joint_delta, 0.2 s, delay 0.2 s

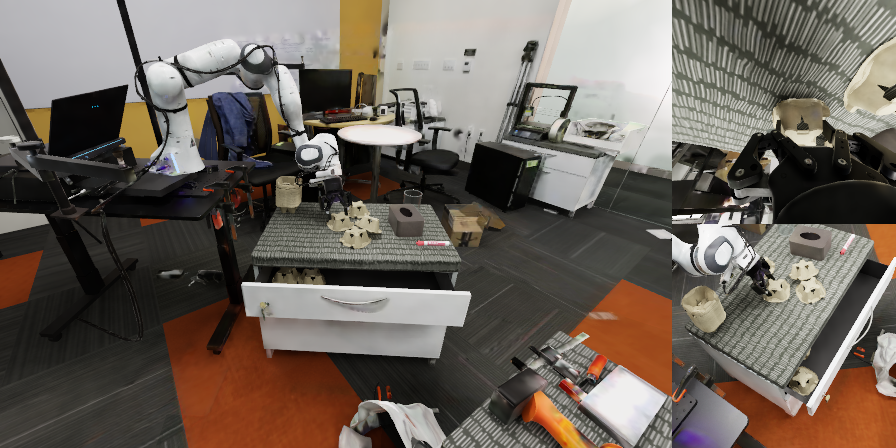R joints 40 71 -30 -101 14 170 71, 634 38 34, 21 -34 -92, 84 54 -1, 72. Camera 817 -1062 598, -15 87 -47, 99 17 0

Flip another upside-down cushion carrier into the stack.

R467432524463499488460499
